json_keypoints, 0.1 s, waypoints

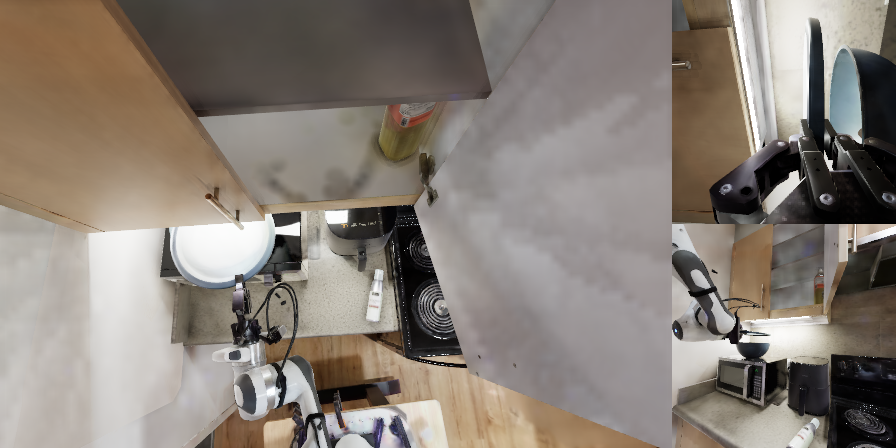R 618 239 472, 99 3 11, 11 5 -99, 15. Camera 475 -10 1351, 29 -4 -96, -14 -99 0
{"arm": {"points": [498.4, 236.3, 459.0, 615.9, 238.6, 489.2, 619.5, 240.2, 454.5]}}

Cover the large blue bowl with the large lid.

{"arm": {"points": [523.4, 254.2, 451.8, 641.4, 257.7, 475.8, 643.7, 258.6, 455.9]}}
